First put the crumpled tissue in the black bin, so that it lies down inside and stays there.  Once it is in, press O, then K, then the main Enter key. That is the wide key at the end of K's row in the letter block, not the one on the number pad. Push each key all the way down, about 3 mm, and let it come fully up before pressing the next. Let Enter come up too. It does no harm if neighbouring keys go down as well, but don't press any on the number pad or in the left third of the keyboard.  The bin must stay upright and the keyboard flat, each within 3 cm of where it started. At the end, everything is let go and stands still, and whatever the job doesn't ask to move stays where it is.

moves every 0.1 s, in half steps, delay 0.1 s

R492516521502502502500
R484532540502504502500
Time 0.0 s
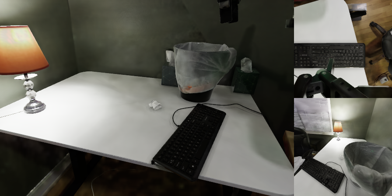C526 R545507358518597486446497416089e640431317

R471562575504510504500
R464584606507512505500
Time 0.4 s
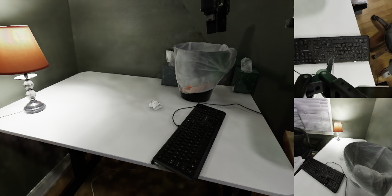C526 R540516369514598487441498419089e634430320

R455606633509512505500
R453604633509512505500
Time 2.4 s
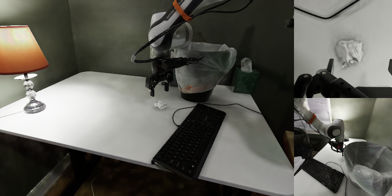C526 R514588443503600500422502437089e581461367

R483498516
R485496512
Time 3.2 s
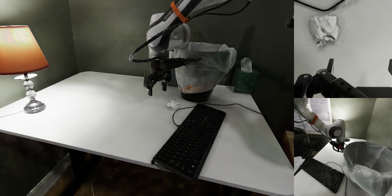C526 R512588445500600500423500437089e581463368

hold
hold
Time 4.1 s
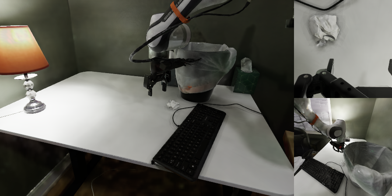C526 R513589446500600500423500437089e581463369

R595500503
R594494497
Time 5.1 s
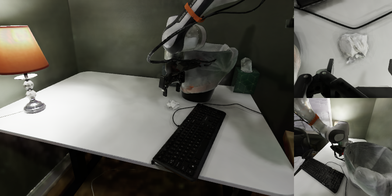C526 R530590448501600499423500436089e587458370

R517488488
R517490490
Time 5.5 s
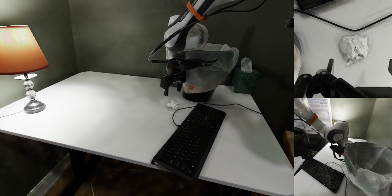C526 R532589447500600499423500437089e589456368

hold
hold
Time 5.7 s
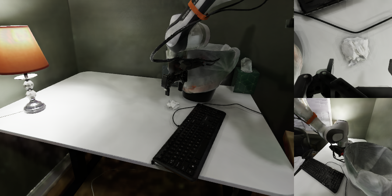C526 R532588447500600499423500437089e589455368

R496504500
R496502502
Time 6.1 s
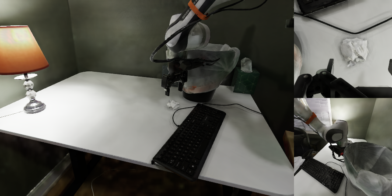C526 R532588446500600500423500437089e589455368

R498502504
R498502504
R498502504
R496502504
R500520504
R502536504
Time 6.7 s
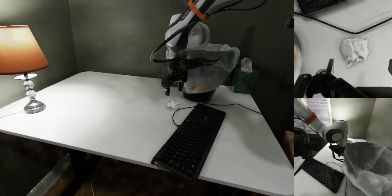C526 R532589446500600500423500437089e589455368

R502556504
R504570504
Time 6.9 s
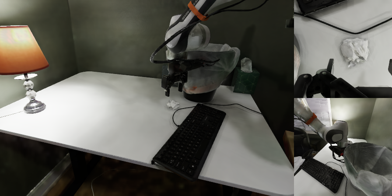C526 R533592446500600500422500437089e588457369

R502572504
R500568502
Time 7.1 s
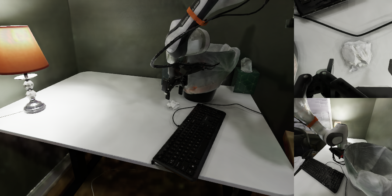C526 R533596446501600500422500437089e587458370

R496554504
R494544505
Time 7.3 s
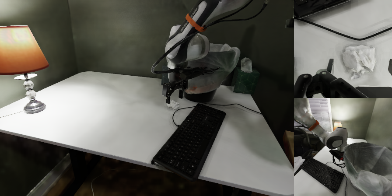C526 R534601446501600500422501437089e585461371

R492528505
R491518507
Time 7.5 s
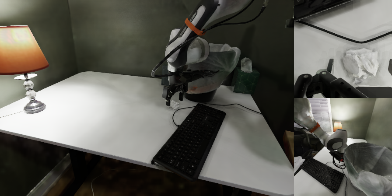C526 R534603446501600500422501437089e585462372

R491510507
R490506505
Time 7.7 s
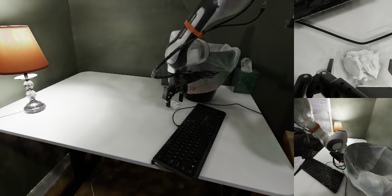C526 R534603446501600500422501437089e585462372

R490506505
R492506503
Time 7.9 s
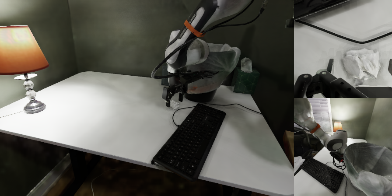C526 R534603446501600500422501437089e585462372

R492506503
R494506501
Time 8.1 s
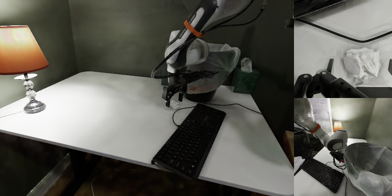C526 R533603447501600500422501437089e585463372

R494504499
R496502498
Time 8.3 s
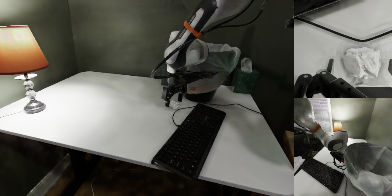C526 R533604447500600500423500437089e585463373

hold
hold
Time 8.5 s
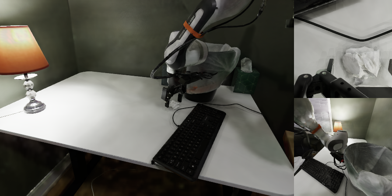C526 R533604447500600500423500437089e585463373

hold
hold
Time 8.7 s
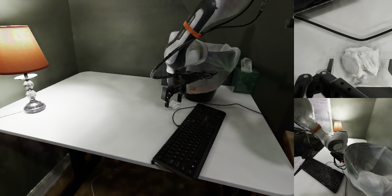C526 R533604447500600500423500437089e585463373

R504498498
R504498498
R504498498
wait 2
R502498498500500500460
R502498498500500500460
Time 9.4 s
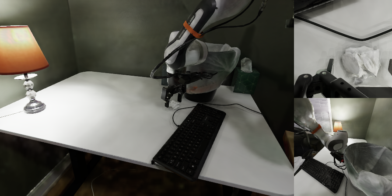C526 R533604447500600500423500437087e585463373

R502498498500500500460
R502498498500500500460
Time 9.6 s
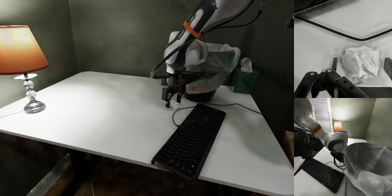C526 R533604447500600500423500437068e585463373

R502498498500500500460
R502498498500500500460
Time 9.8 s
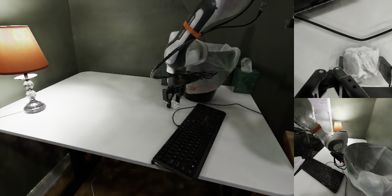C526 R533604447500600500423500437060e585463373

R502498498500500500460
R502498498500500500460
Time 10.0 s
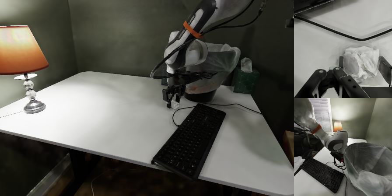C526 R533604447500600500423500437060e585463373

hold
hold
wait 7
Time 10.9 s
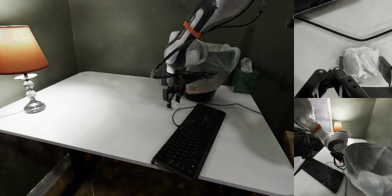C526 R533604447500600500423500437060e585463373

hold
hold
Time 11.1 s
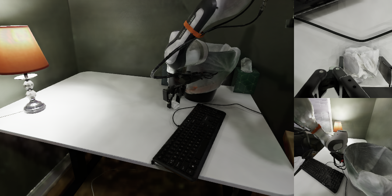C526 R533604447500600500423500437060e585463373

hold
R500472500500502500490
R500444500500504500490
R500394500500508500490
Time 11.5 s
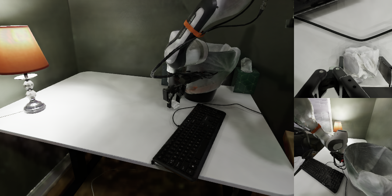C526 R532600447500600500423500437060e586461372

R502356498500512498490
R506330497500516498490
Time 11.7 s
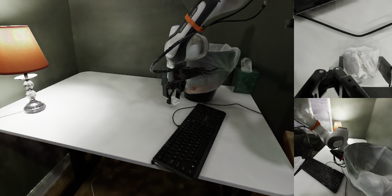C526 R532593448499600499422499438060e588458370

R507320493502518498490
R509320493502518496490
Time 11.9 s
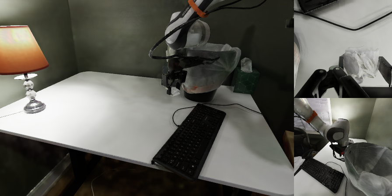C526 R531576448498600499419497441060e592450364

R513326493501518494490
R516330498503518494490
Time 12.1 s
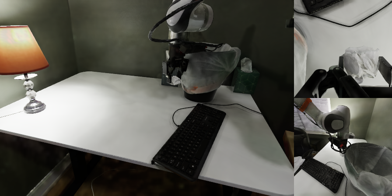C526 R531565446497600498418497443060e596447361

R515332509503518494490
R525336528505518491490
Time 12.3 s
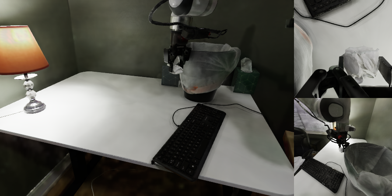C526 R532549445497600498416496447060e601442356

R533338545505518491490
R554358575505518491490
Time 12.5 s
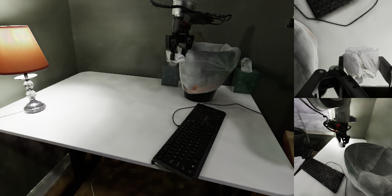C526 R534539446497600498414496449060e603440354

R570378598505518491490
R591420626505520491490
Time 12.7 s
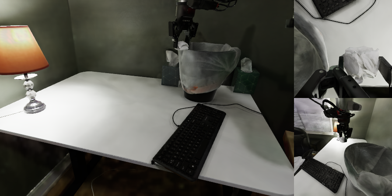C526 R540526453496600498412496453060e606439353

R603456643503518490490
R605496652503516490490
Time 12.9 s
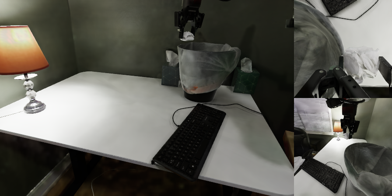C526 R549521461497600499410497457060e607439356

R600526659501514492490
R581574645501512492490
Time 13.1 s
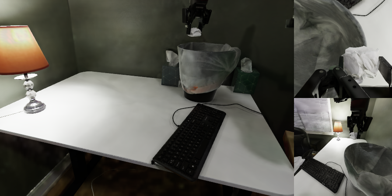C526 R556521468498600500409498460060e607441359

R565610630499508494490
R536646597499504494490
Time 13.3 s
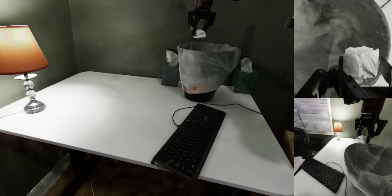C526 R564527476499600498407498462060e606445365

R511668573
R495680553506502497490
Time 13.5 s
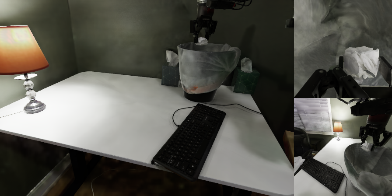C526 R566539480499600497407498463060e604449370

R490684537506502497490
R491672527
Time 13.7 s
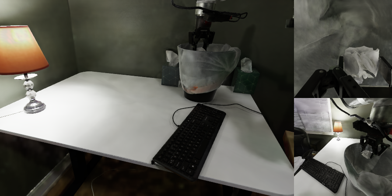C526 R566552482500600498407499463060e602453373

R492660521
R492628521
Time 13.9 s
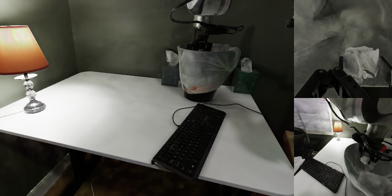C526 R566564482500600497407499463060e600456376

R492604521
R492576521
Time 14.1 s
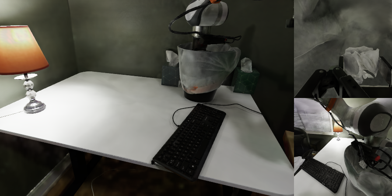C526 R566573482501600497407500463060e598459378

R492560521
R494540521
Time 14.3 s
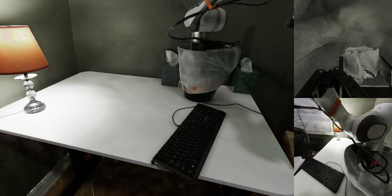C526 R566577483501600498407500463060e597461380

R494526519
R494518519
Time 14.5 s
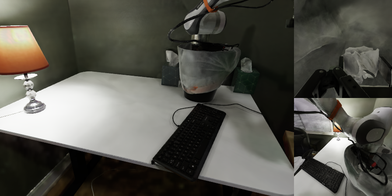C526 R566578483501600498407500463060e597462380

R494514519
R494514519
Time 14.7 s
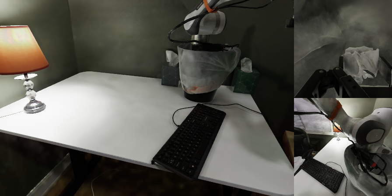C526 R566578483501600498407500463060e597462380

R494514517
R493514515
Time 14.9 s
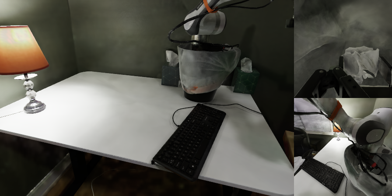C526 R566578483500600499407500463060e597462380

R495512513
R497508508
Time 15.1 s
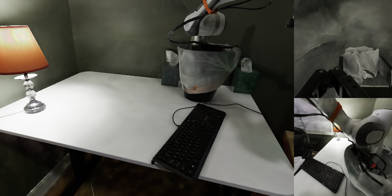C526 R565580484500600499407500463060e597462381

R497502508
R497498506
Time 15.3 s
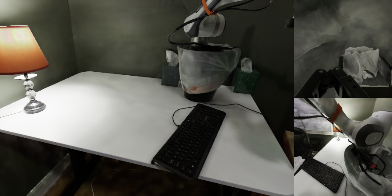C526 R565581484500600500407500463060e597463381

R498496504
hold
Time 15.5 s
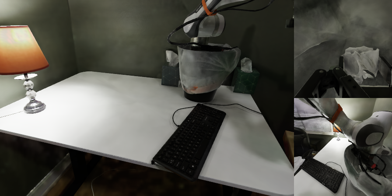C526 R565580485500600500407500463060e597463381

hold
hold
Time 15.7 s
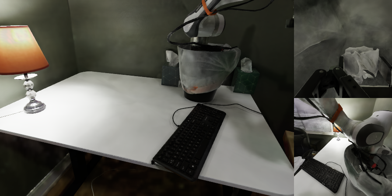C526 R565580485500600500407500463060e597463381

hold
R500500498498500500516
R500500498498500500516
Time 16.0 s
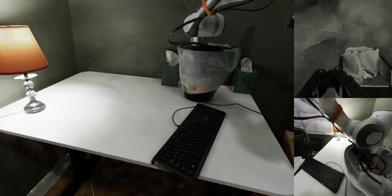C526 R565580485500600500407500463062e597463381

R500500498498500500516
R502500498498500500511
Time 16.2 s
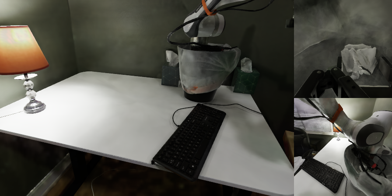C526 R565580485500600500407500463073e597463382

R500500496
hold
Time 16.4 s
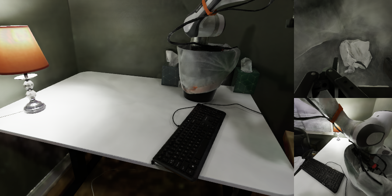C526 R565580485500600500407500463076e597463382

hold
hold
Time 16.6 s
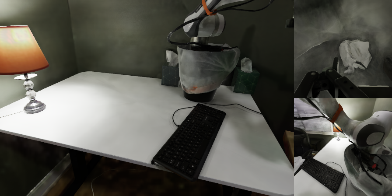C526 R565580485500600499407500463076e597463382

hold
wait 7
R508470501502500500460
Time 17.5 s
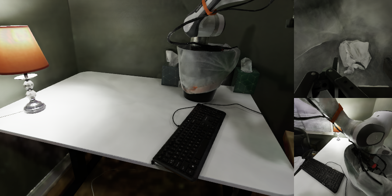C526 R565580485500600499407500463075e597463382

R514442503502502500460
R526392501500504500460
